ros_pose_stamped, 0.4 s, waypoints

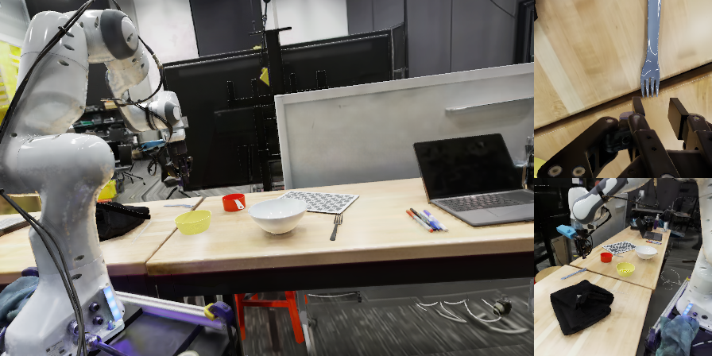R 616 176 113, 2 0 -100, 99 -11 2, 30. Camera -378 -590 367, 90 37 -23, 35 -93 -12
pose: {position: {x: 0.6158, y: 0.1763, z: 0.1130}, orientation: {x: 0.744, y: 0.668, z: 0.009, w: 0.005}}
gripper: {position: 0.0299}

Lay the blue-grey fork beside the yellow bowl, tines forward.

pose: {position: {x: 0.6322, y: 0.2236, z: 0.0789}, orientation: {x: 0.742, y: 0.670, z: -0.001, w: -0.001}}
gripper: {position: 0.0303}
